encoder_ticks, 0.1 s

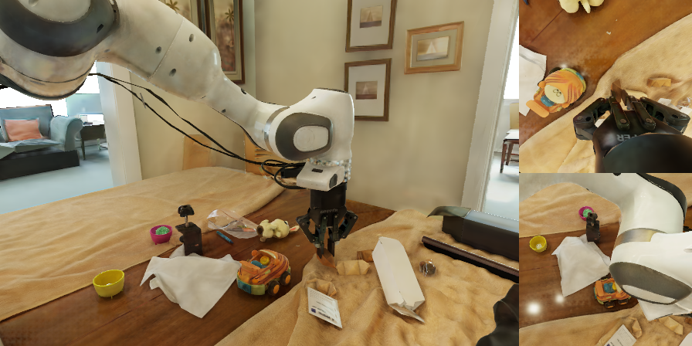R joints 17 51 -29 -79 27 124 101, 737 -54 56, 3 1 -100, 87 -49 2, 21. Camera 203 -447 417, 63 73 -27, 75 -66 -1
2238,2624,1719,1147,2359,3460,3200,21

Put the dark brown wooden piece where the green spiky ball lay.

2251,2610,1704,1140,2344,3432,3208,0
